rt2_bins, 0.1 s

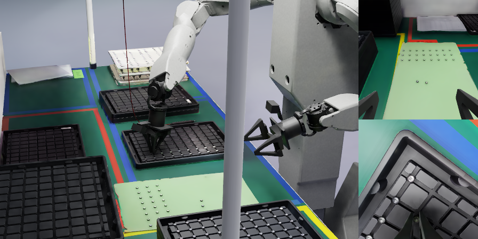R 555 -80 37, 16 12 -98, 59 -81 0, 8. L 334 270 190, 95 -2 -32, -2 -100 0, 89. Camera 916 1650 891, -23 -89 -39, -97 25 0

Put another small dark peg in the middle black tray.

0 128 128 127 128 128 128 247 128 128 128 128 128 128 3
